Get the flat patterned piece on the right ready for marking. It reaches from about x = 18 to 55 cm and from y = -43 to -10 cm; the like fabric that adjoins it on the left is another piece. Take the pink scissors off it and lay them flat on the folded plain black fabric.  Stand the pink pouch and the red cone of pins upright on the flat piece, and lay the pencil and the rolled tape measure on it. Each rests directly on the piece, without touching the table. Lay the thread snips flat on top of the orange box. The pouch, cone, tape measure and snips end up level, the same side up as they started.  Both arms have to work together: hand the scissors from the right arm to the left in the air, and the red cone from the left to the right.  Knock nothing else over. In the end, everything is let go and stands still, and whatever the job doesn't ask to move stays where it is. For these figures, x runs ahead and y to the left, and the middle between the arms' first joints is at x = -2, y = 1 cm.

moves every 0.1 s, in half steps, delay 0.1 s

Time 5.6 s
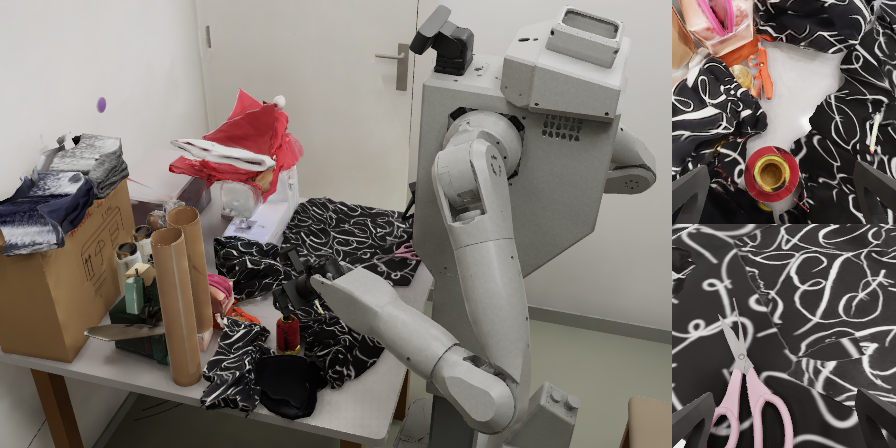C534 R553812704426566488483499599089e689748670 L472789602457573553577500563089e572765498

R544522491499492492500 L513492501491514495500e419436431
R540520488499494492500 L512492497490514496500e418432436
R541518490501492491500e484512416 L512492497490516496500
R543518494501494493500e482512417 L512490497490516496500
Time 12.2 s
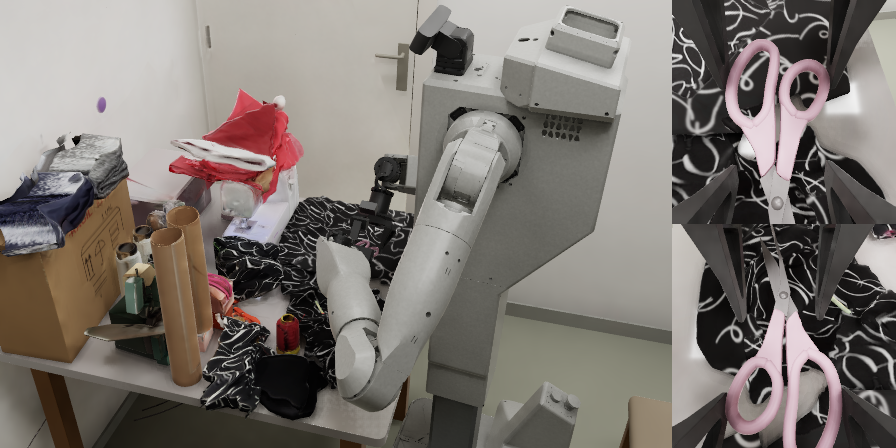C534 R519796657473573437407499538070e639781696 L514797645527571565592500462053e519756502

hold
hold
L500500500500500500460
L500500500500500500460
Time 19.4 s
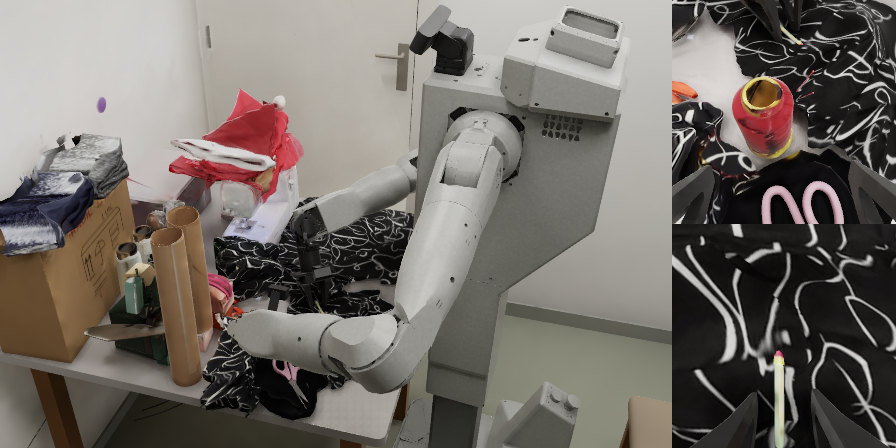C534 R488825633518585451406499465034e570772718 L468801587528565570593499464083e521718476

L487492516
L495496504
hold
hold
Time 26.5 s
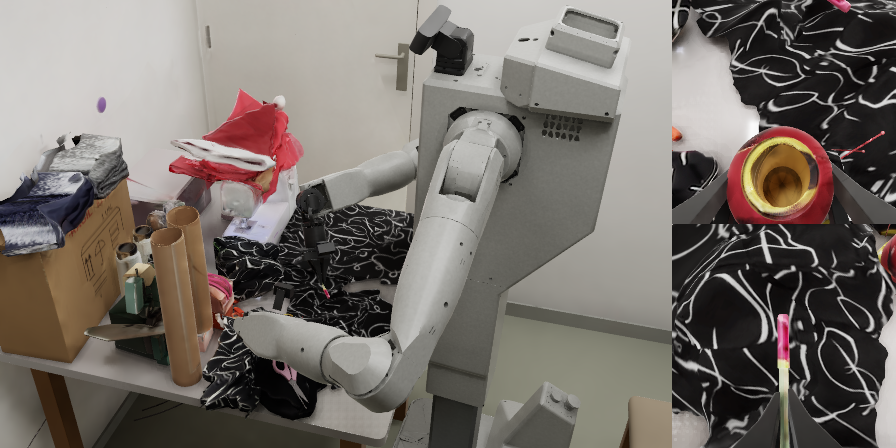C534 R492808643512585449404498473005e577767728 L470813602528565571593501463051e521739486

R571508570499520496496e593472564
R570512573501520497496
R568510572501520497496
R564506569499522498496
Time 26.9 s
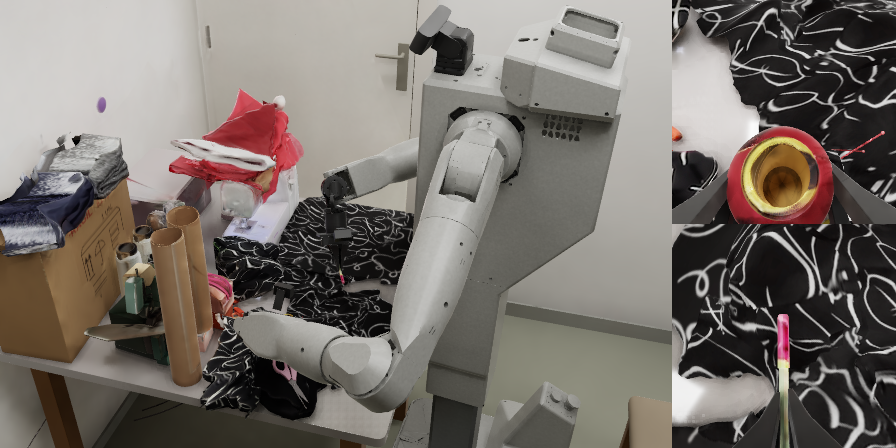C534 R505810656506585448401499486005e594761740 L470813602528565571593501463051e521739486

R566508568499522496496
R571512569499520496496
R568510567499520498496
R567510566499520498496
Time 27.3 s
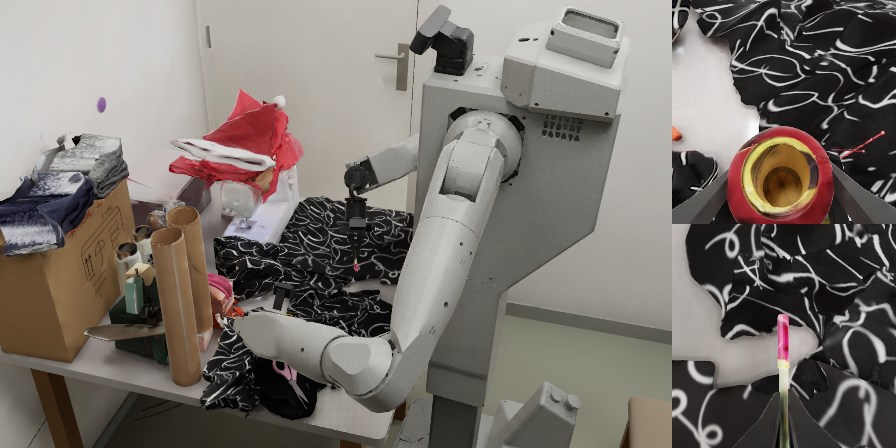C534 R516811670498585447400498502005e612753748 L470813602528565571593501463051e521739486

R567510566499520496496
R567510564499518496496
R566508562501518497496
R563506561501518497496
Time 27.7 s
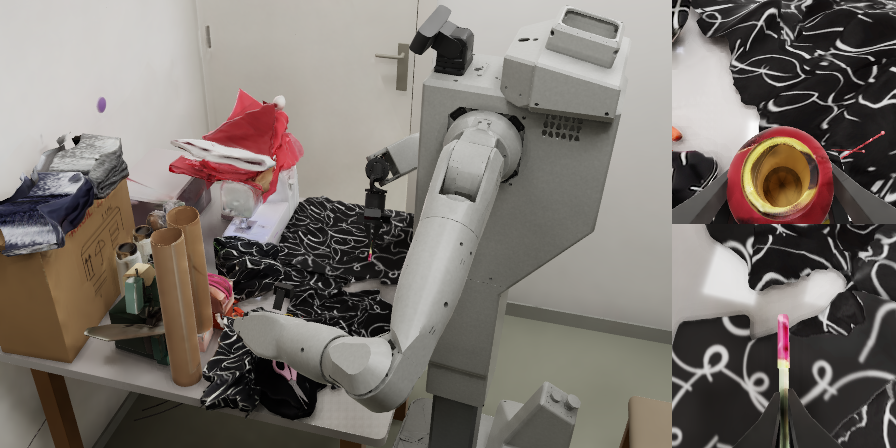C534 R526812683490585448401499517005e627740755 L470813602528565571593501463051e521739486

R562508559499516496496e563426522
R560508558499516496496e554424521
R561510555499518498496
R566510551499516496496
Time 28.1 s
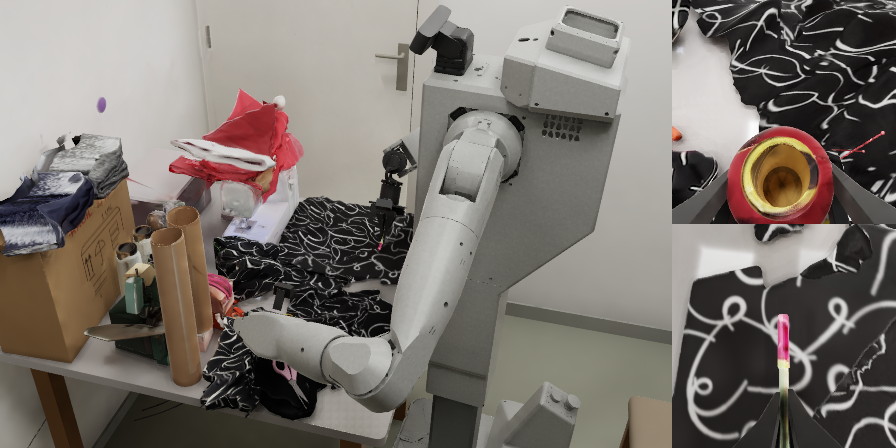C534 R535812695483585450404497529005e637725760 L470813602528565571593501463051e521739486

R563510554500516496496
R556516559499518498496
R558522563499518498496
R553538552500514496496
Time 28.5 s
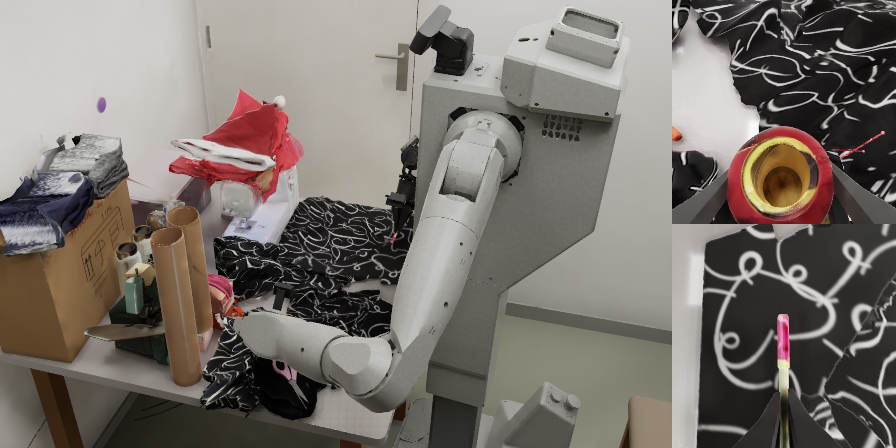C534 R546815705477584451408498540005e642710764 L470813602528565571593501463051e521739486

R542550546500512496496
R522548517497508499496
R512540497
R499528492
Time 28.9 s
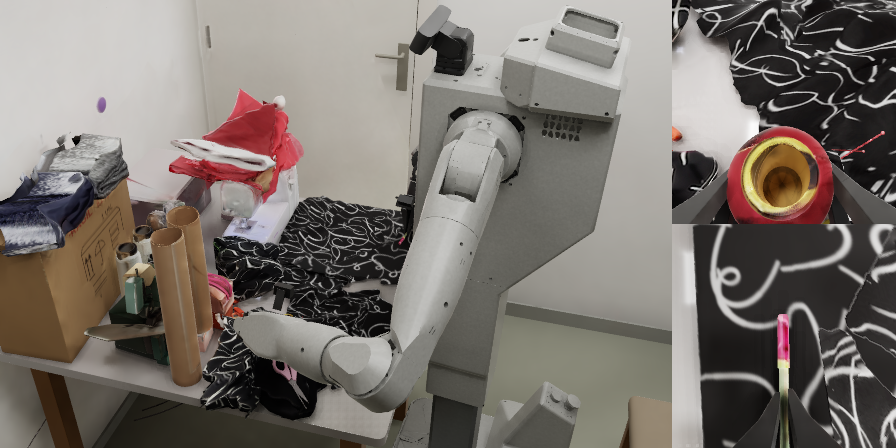C534 R552824713476586454411499545005e643706764 L470813602528565571593501463051e521739486

R497520493
R498510494
R499504498
R499500496
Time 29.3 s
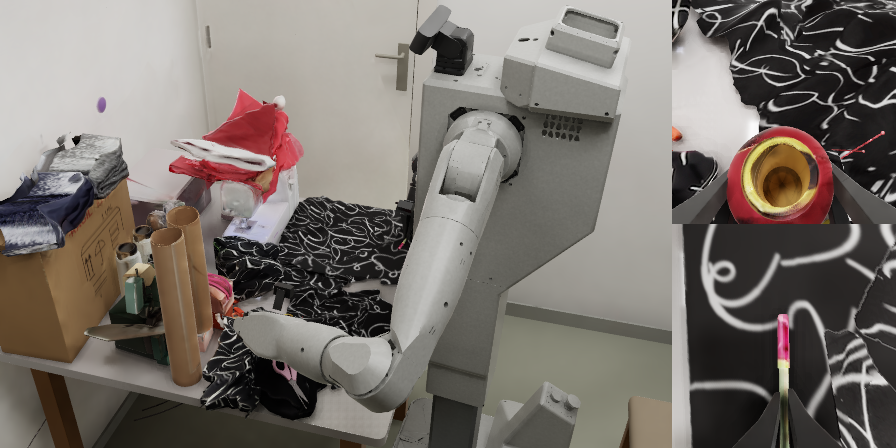C534 R551826712475585453411499545005e643710763 L470813602528565571593501463051e521739486

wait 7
R500500500500500500540 L500482500
R500500500500500500540 L500466500
R500476500500500500540 L506444504
R500452500500500500540 L508428510
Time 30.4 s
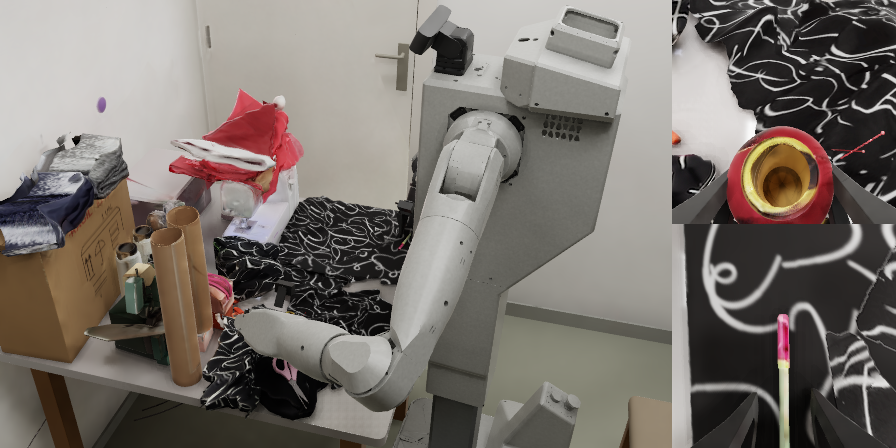C534 R551826711476585452411500546046e643708763 L471809602528565571593500463051e521736484

R485430474493498503540 L526434526
R465424451486496508529 L544450539
R451444421479496513513 L562466557
R446464408476494514500 L573476570e512536514
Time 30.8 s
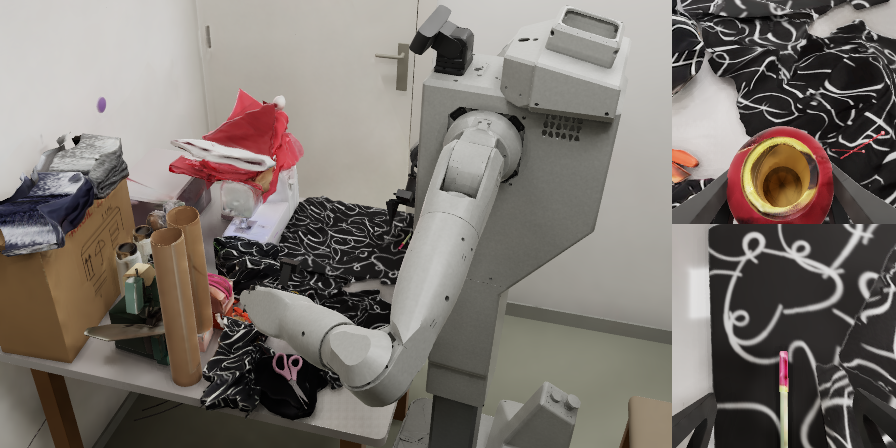C534 R547813703474580445410500543089e642707764 L476797608526566571593501464051e521734483

R443478407473496513500 L581486577e516552524
R443480411475498512500 L587490582
R446480418477498513500 L582486581
R447482422477498512500 L581488579
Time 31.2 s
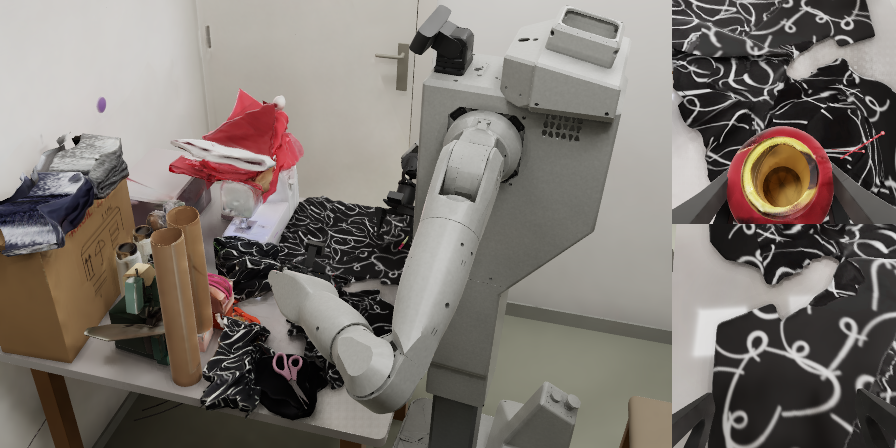C534 R537809685469566432409500541089e642722759 L492796623527566570593500464051e523743488

R449484421478496511500 L580490580
R446482420478496511500 L577488583
R446480420477498512500e485594448 L567490575
R446480425477498512500e482592445 L559492567
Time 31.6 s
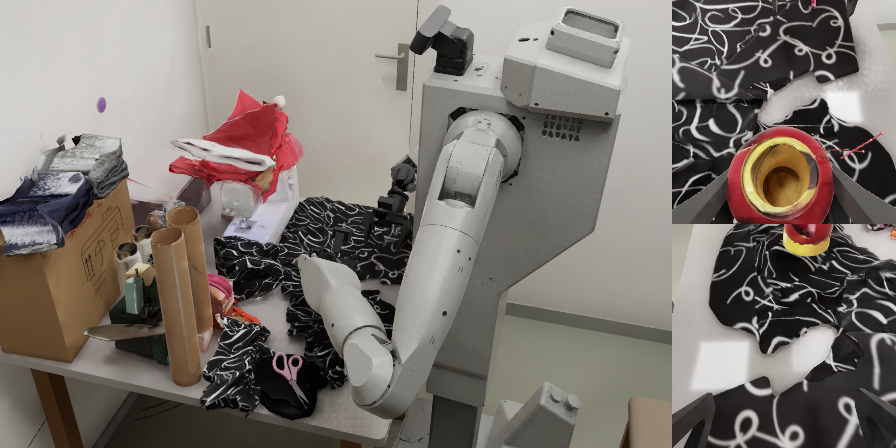C534 R527806670468553421408500538089e639739751 L508796637528566570593500464051e526753495

R456484434480498510500 L541496548
R466488447485498506500 L527496534
R479492474493500503500 L514496518e511520517
R490496496 L504494509e508512510
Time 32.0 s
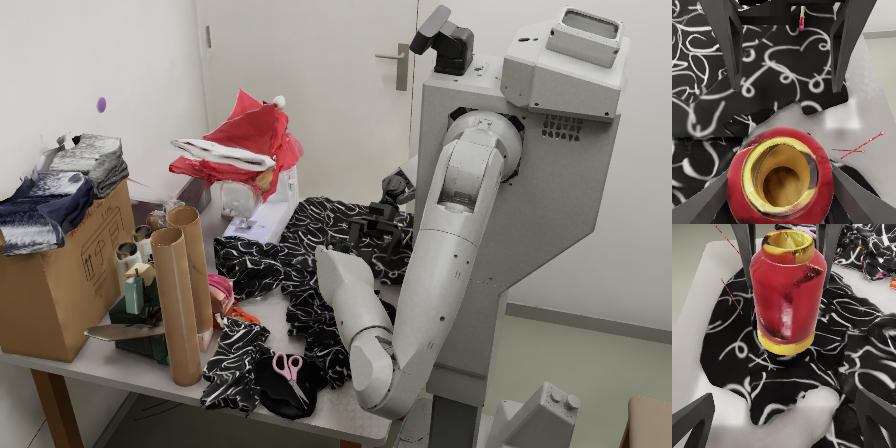C534 R521803659467542416407501537089e637750744 L515796644528565571593500463051e528759500

L500496504
L504500500
L504500500
L504500500
hold
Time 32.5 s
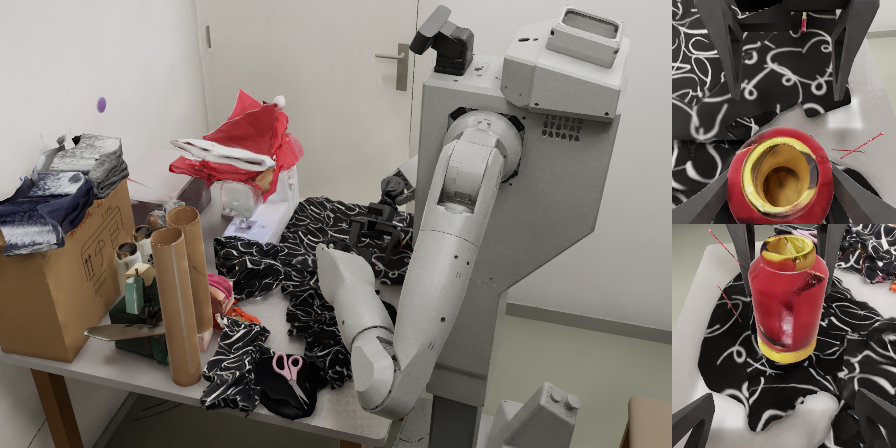C534 R521804659467542416407501537089e636752743 L514796645527565571593500464051e528760501

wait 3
R489504483501492502500
R480510465501484502500
R463508450499478503500
R456504440496476501500
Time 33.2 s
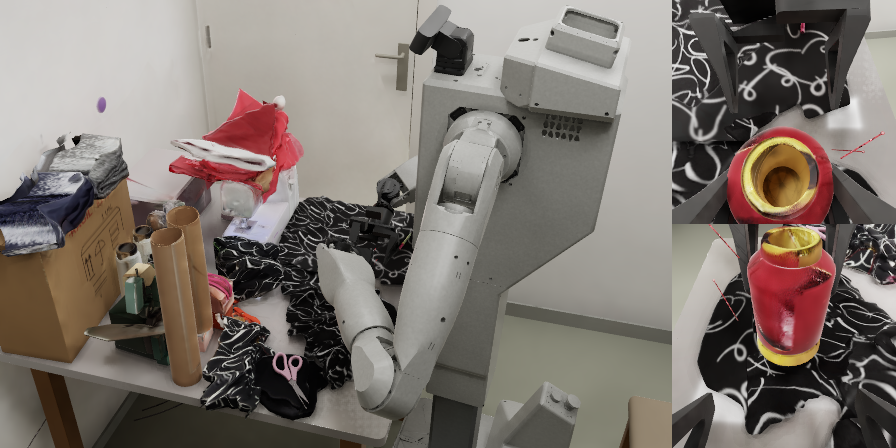C534 R519806655475543413404500528089e631756741 L514796645528565571593500463051e528760501

R461502445499478503500
R466500449500482504500
R481498458501488502500
R489500468500492500500
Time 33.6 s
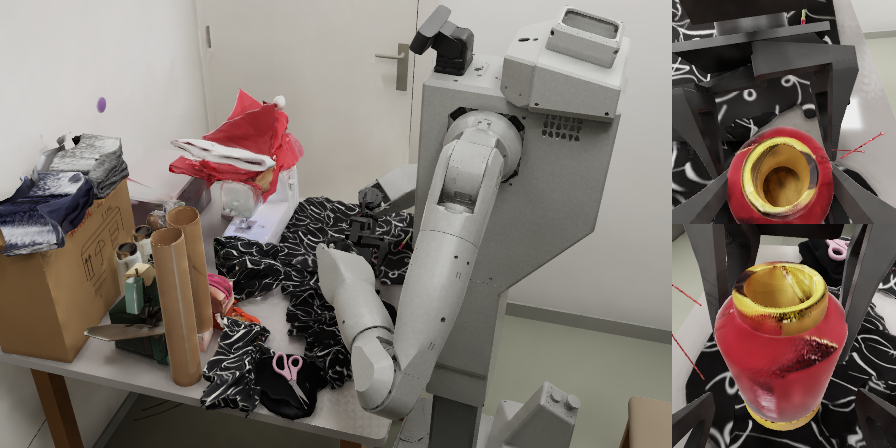C534 R514806644486542410401499516089e620764736 L514796645528565571593501463051e528760501

R496500478500494500500
R495502483500494500500
R497500488
R498498494
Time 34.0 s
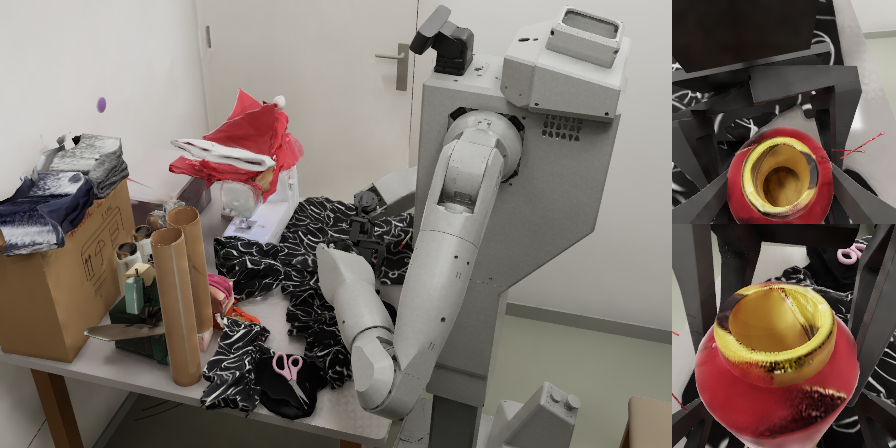C534 R513807641489542410401499512089e617766734 L515796645528565571593500463051e528760501

hold
hold
hold
R501500497500500500460
R504500499500500500460
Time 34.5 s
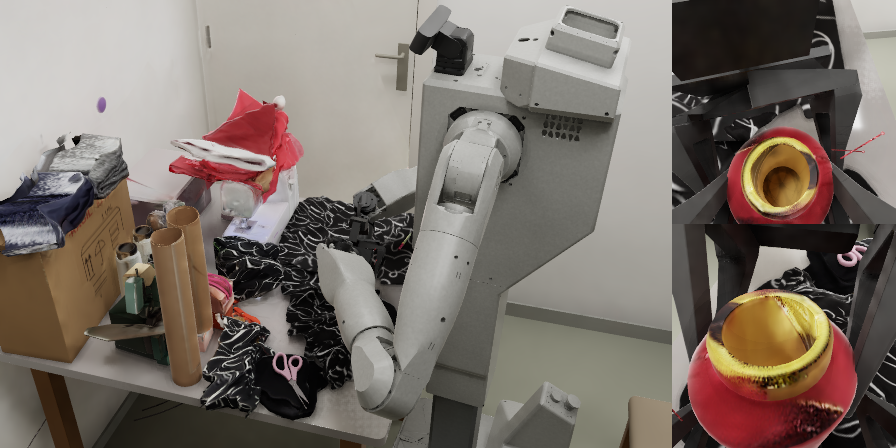C534 R513807641489542410401499512076e617767734 L515796645528565571593500463051e528760501

R504500499500500500460
R502500499500500500460
R502502499500500500460
R504502500500500500460
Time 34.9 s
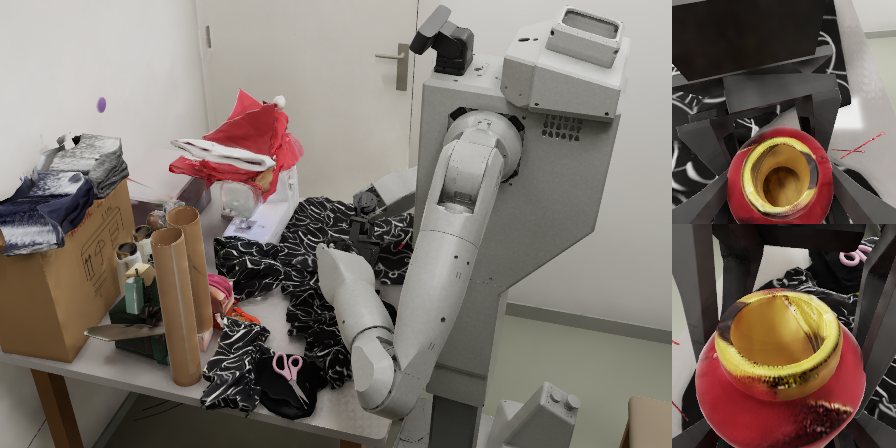C534 R513807641489542410401500512055e617767734 L514796645527565571593501464051e528760501

hold
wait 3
L500500500499502498539
L499500498499500498539
L497500499500500500534
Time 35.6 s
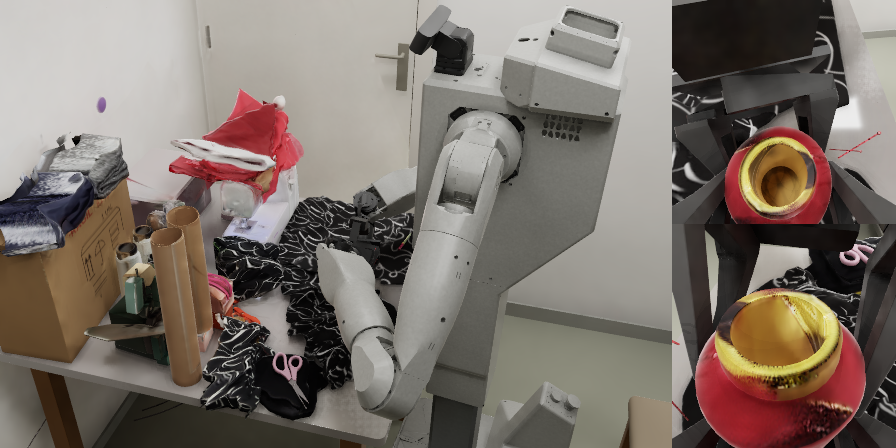C534 R514807641489543410401499512055e617767734 L515795644529565570592499462075e528760501

L496502501501498502514
hold
hold
hold
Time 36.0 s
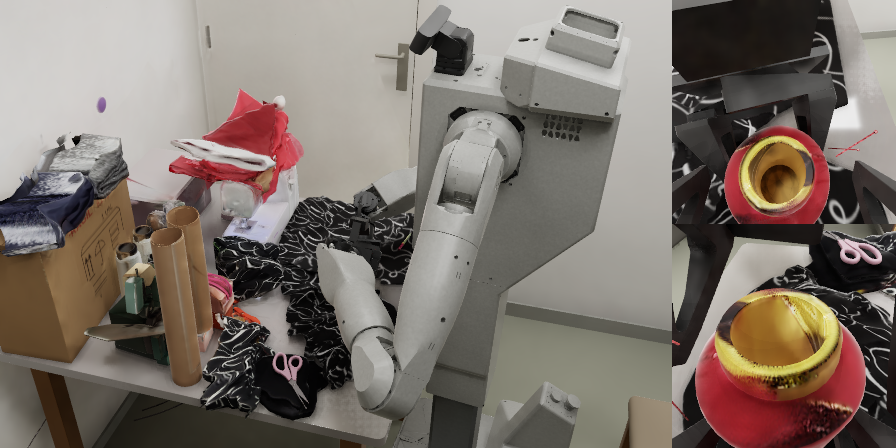C534 R514807641489543410401500512055e618766735 L515795645528565571593500463088e528759500

hold
R503500525 L491492478
R505500550 L483484457
R512502590502504499490 L468484435500496500500
R514502620502508499490 L460488428499490498500
R523508637502510499490 L449500438501476497500
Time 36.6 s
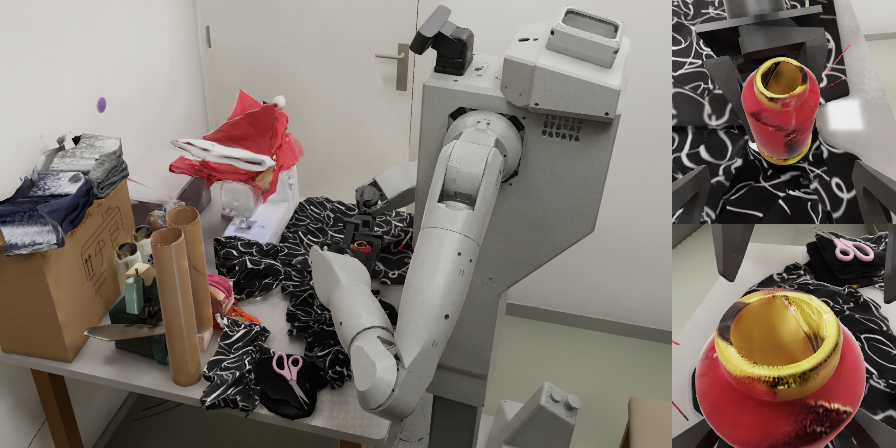C534 R515806655487541410401499514055e622760740 L508791635525563573594501467088e529753493

R528512640503514497490 L443510454503466497500
R530512639503516497490 L438520469507458495500
R531510636501516497490e553434535 L433524477509454494500
R527510638501518497490e549438530 L427530480507450495500
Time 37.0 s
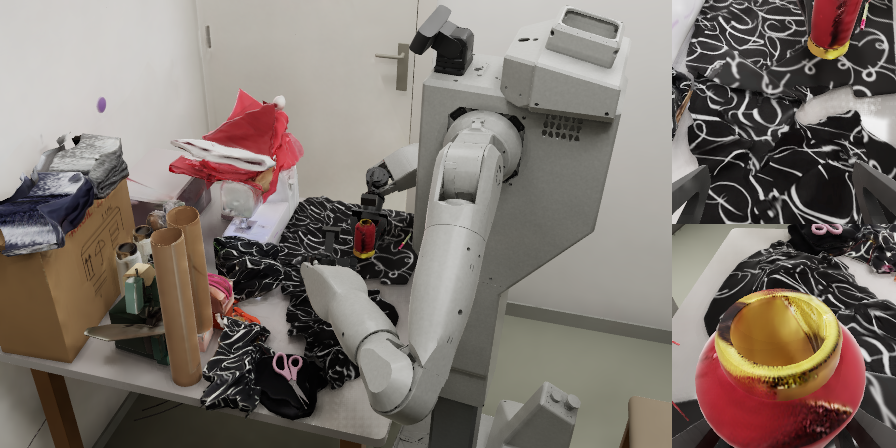C534 R519807682477542412403498524055e631747749 L492792629502560580600502496088e536749487

R530512634501518497490 L424526483509448496500e571544515
R533514631501518497490 L425524485510448498500e578556527
R533512636501518497490 L428530486512446497500
R526516634502518499490 L431528489510450498500
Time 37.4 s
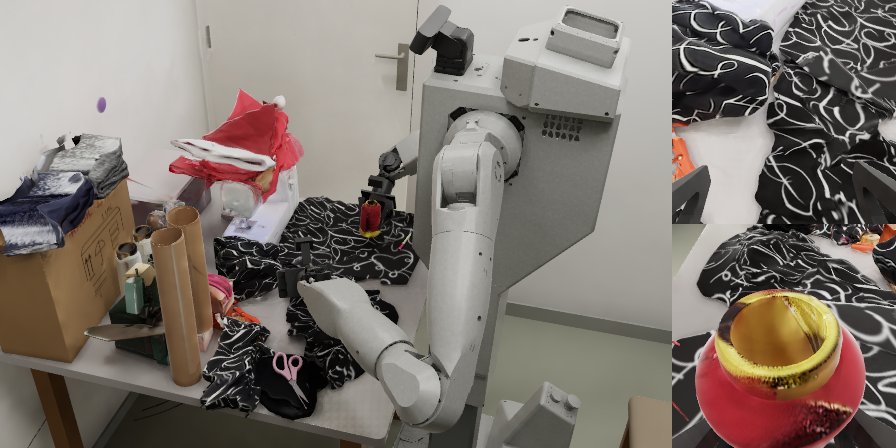C534 R525808708467541415407500536055e638736754 L473795624470553579594503534088e547757491

R524524628502516499490 L434524492510452498500
R518538592501512497490 L436518491509456501500
R512548558499508498490 L431514489510456503500
R503542523 L436516491507458501500
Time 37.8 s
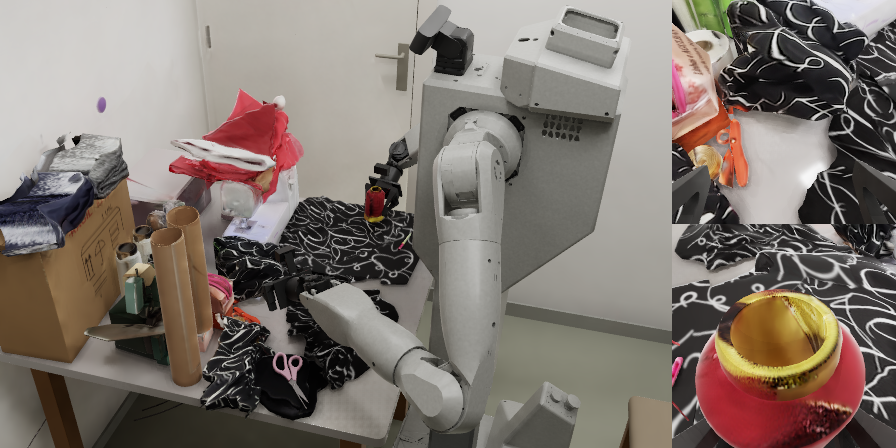C534 R528815730459544420411499545055e639732756 L459799622445549568578502562088e558768501

R498538501 L437516493508458503500
R496526495e496536480 L438514495508460503500
R492516501e496528484 L432510493507460506500
R494508500 L444504495507468506500
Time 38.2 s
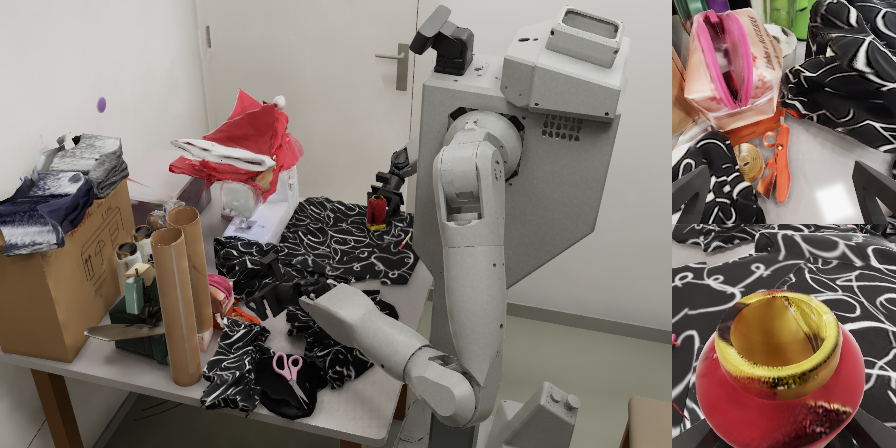C534 R528821729459542419411500545055e639737753 L447803619426545550556501583088e564777514

L459504499506478504500
L479502502503488501500
L489500500
L496496500
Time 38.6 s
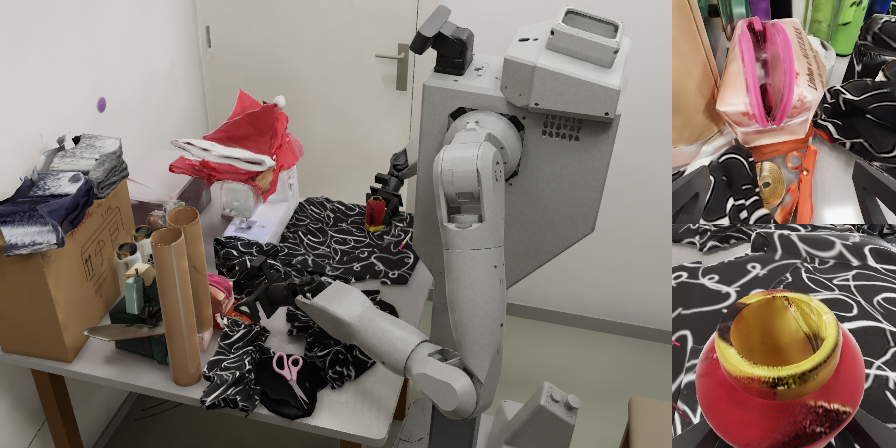C534 R528822729459542419411500546055e639739752 L442804619421543544548499588088e566781522

L497496497
L497498497
hold
hold
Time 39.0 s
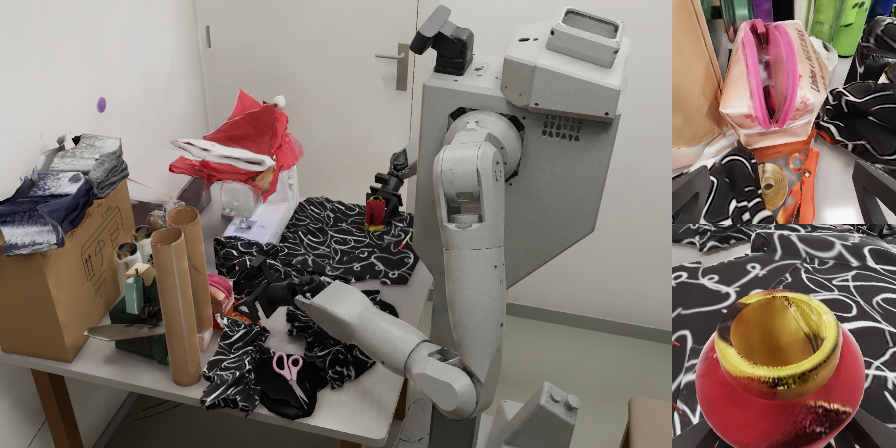C534 R528821729459542419411500545055e639739752 L442804619421543543548499588088e566781523

hold
R500500500502500499536 L495500504502500499500
R500500500500500500536 L491502506506500498500
R510492520500500500532 L486504508509500494500
R518486538500500500511 L484508509511498491500
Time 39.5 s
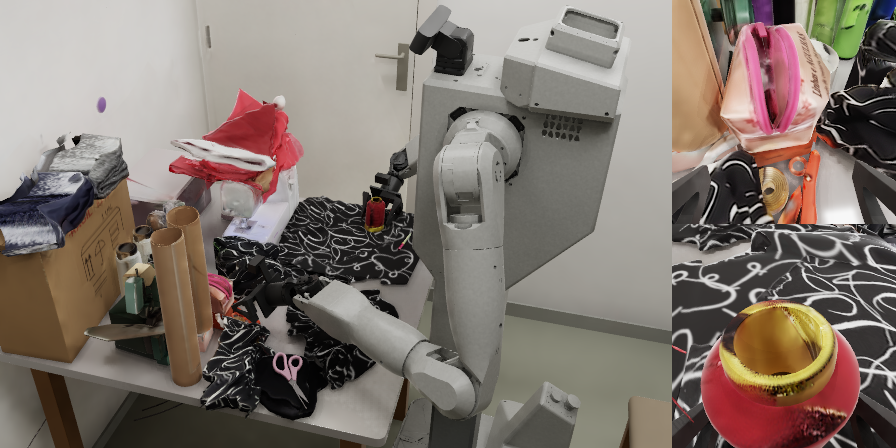C534 R528821729459541419411500545088e639737753 L440804619421543544547497588088e565782524

R532470558 L484506509511498491500
R535452572 L485506510512498493500
R535442561 L481508512512498493500
R529436546 L480510515512498493500
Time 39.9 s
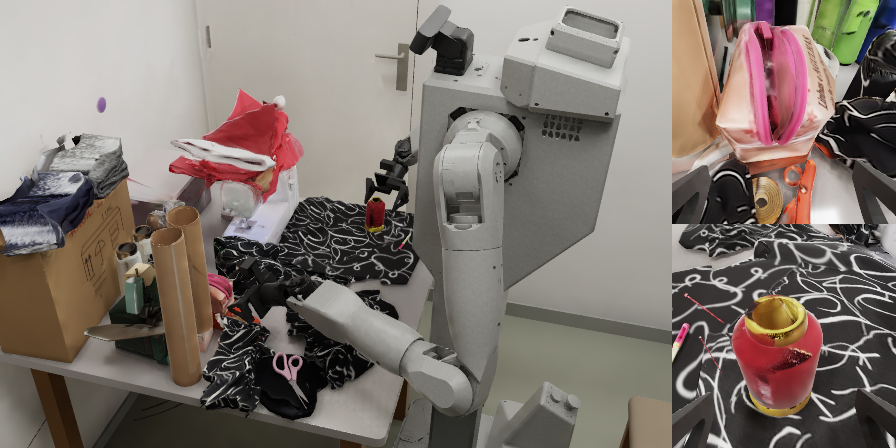C534 R533812742458542419411499546089e640728757 L437805621423544546546488588088e563783528

R525436531 L478506515509498494500
R523440521 L476504516
R518452519 L480502515
R515458516 L486504512
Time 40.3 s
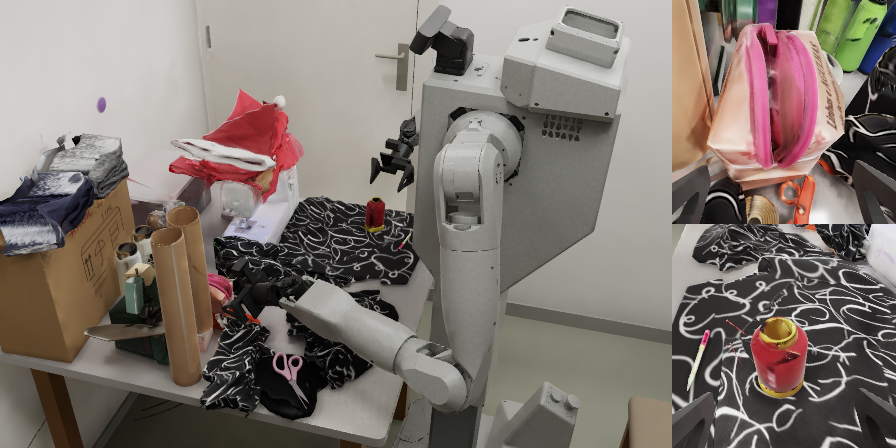C534 R537799747459542419411499545089e641713763 L432806623423544546544484588088e561785531

R508478510 L494504507
R507496501 L499504503
R505504496 L501502504
R504504494 L501502504
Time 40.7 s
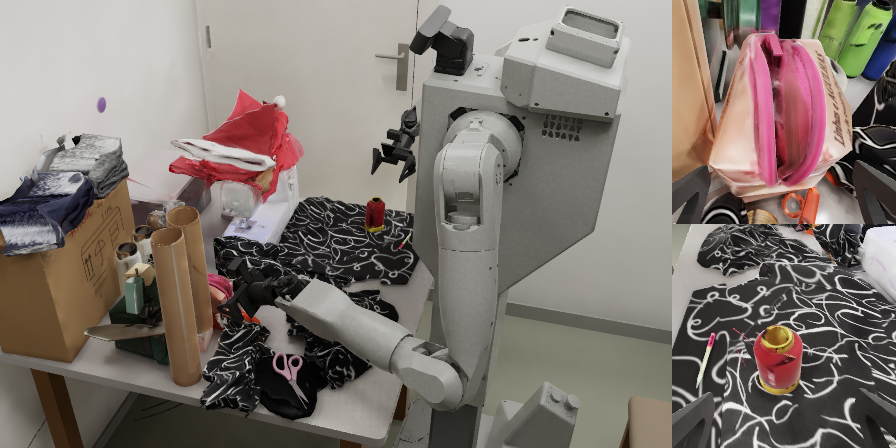C534 R537796749459543419411499545089e641707765 L431806623423543546544484588088e559785532

R502504495
hold
hold
hold
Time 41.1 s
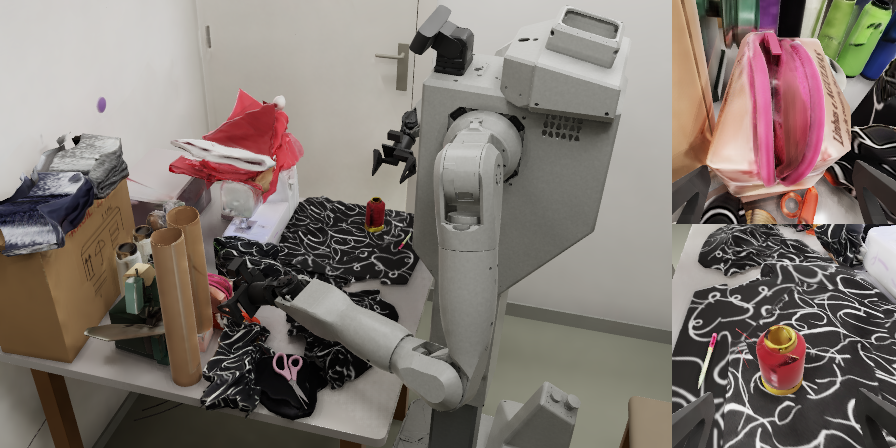C534 R537796749459542419411499545089e641707765 L431806623423544547544484588088e559785533

hold
L494500511
L487500520
L481498523
L481494518
L483496511
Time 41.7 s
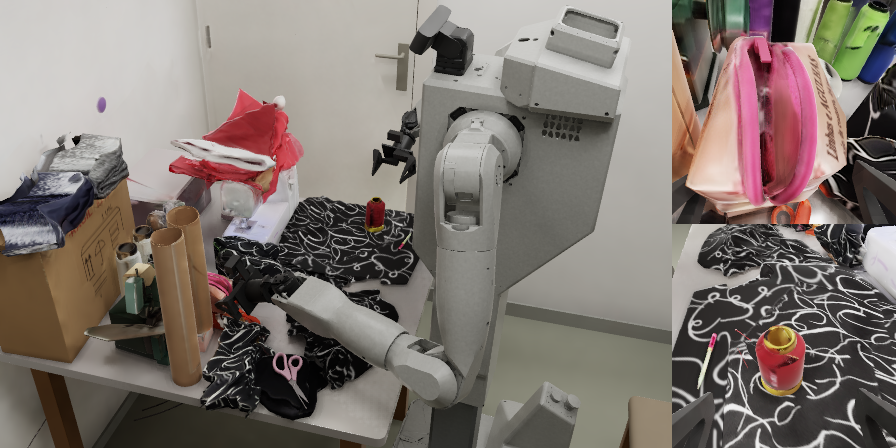C534 R537796749459542419411499545089e641707765 L428806627423544547544483588088e557786536

L489498509
L493500505
hold
hold
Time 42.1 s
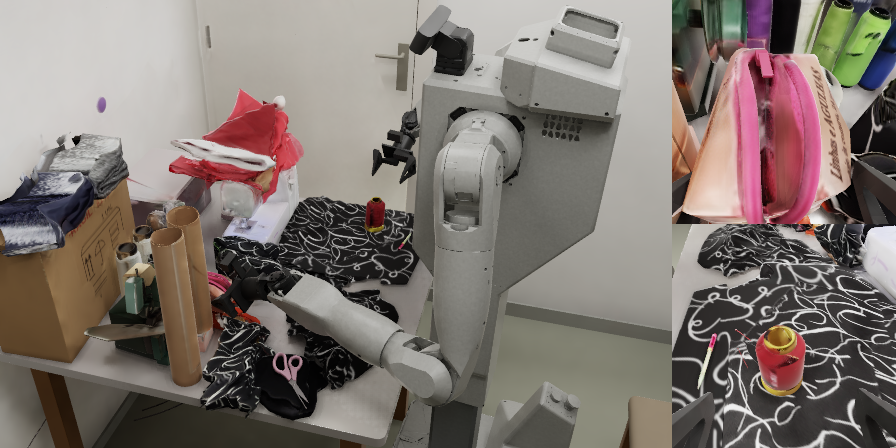C534 R537796749459542419411499545089e641707765 L426806628423544547544483588088e555786537

hold
hold
L500500500500500500460
L500500500500500500460
L501500502500502500460
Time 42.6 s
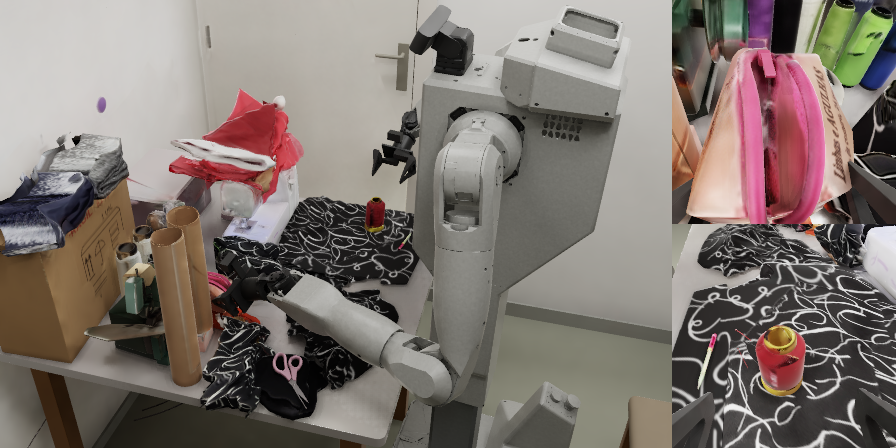C534 R537796749459542419411499545089e641707765 L426806628423544547544483588075e555786537

L501500502500500500460
L500500500500500500460
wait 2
L504488499
L506476498
L509472494
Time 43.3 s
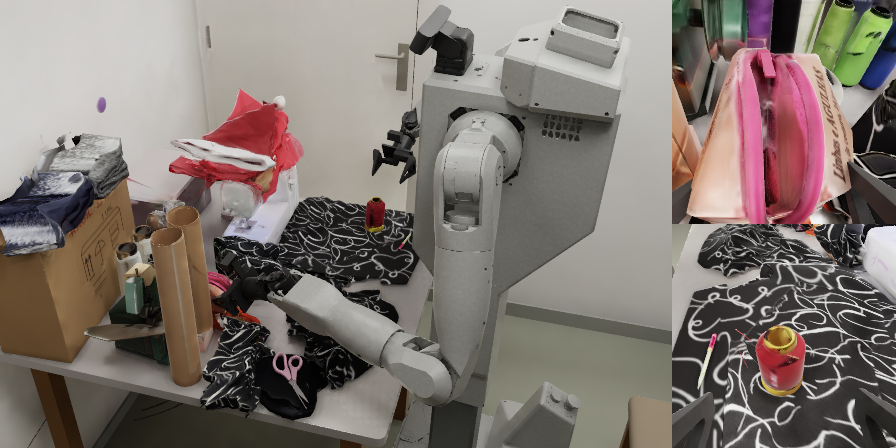C534 R537796749459542419411499545089e641707765 L427805628424545546544484588075e555786537

L507466497
L506478500
L500492496
L500498494
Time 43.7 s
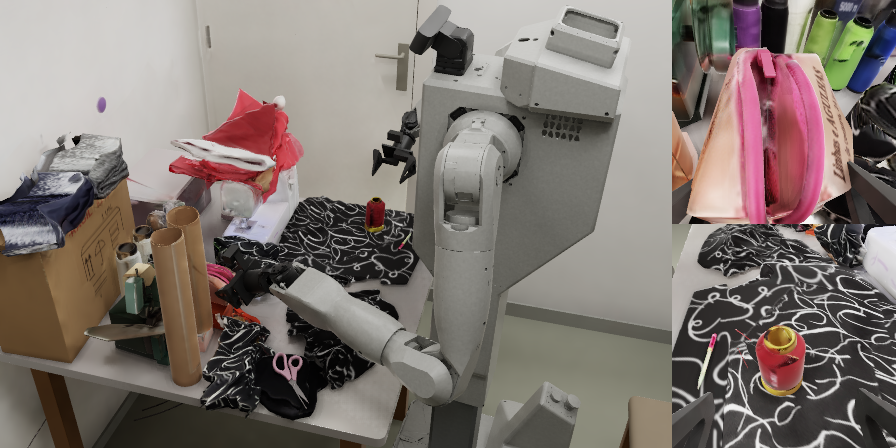C534 R537796749459542419411499545089e641707765 L428801629424544548545483587075e555786537

L500498494
L500498496
hold
hold
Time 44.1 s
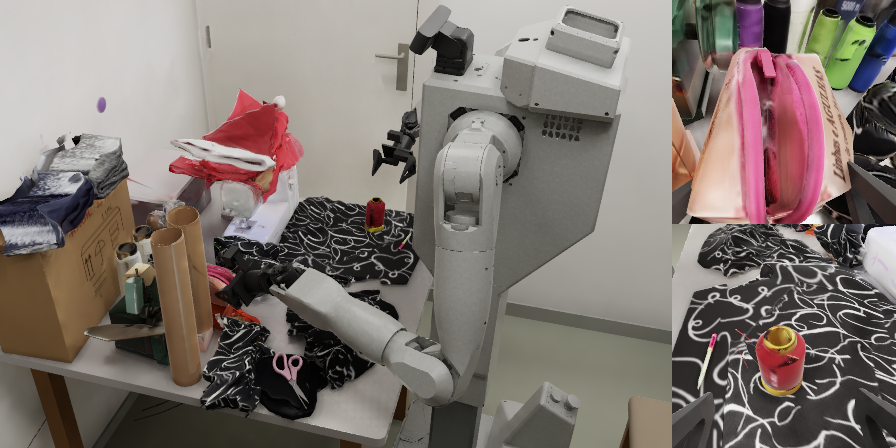C534 R537796749459542419411499545089e641707765 L428801629424544548545483588075e556786537

hold
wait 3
L525494492
L547488483
L580484479500504500490
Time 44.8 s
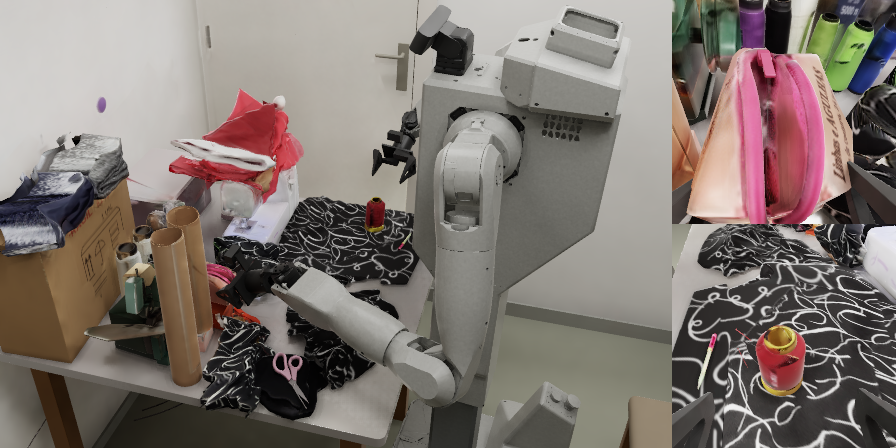C534 R537796749459542419411499545089e641707765 L432798627423543547545483588075e559785534

L596484481499506498490
L598480525499524498490
L593476570499540498490
L572480605498550501490
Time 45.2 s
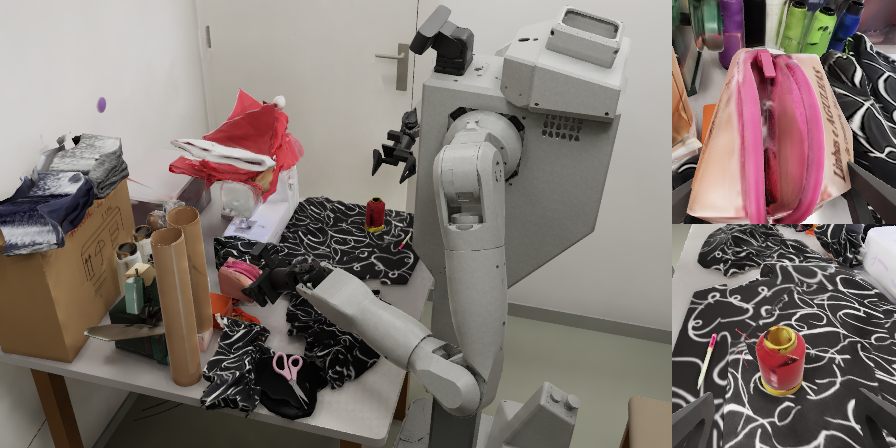C534 R537796749459542419411499545089e641707765 L451796630432545558557482581075e565782525

L556482618501552502490
L569496640506560498490e427504516
L605506671513570488490e434510533
L637524708515578483490
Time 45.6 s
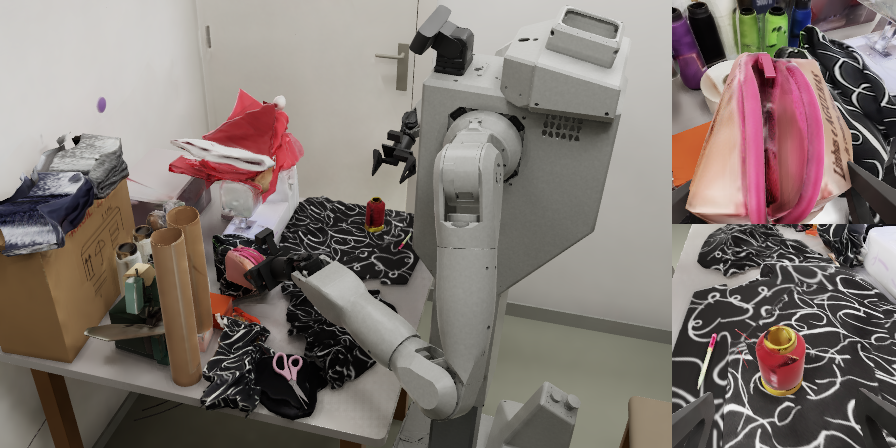C534 R537796749459542419411499545089e641707765 L448792634435545561567496574075e556780520

L665530749517592478490e411520574
L691538788517610478490e388522592
L718546828514626477490e364524613
L745554867514644477490e340524638
L745554867514644477490e340524638
L744554865514644477490e342524637
L744554865514644477490e342524637
L744556865514642477490e342524637
L746556865514642475490e342524637
L746556865514642475490e342524637
L746556865514642475490e342524637
L746558865514642475490e344524636
L746558865514642475490e344524636
L745558863514642475490e344524636
L746558865514642475490e344524636
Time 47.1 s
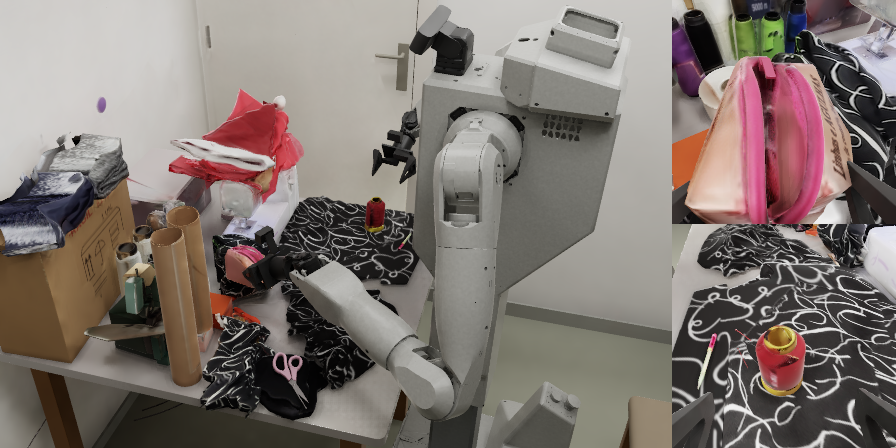C534 R537796749459542419411499545089e641707765 L448791634435544562568497573075e555780520

L745558863514642475490e344524636
L747558862514642475490e344524636
L500500500500500500490
hold
L505500502
L504498505
L505498507
L506498509
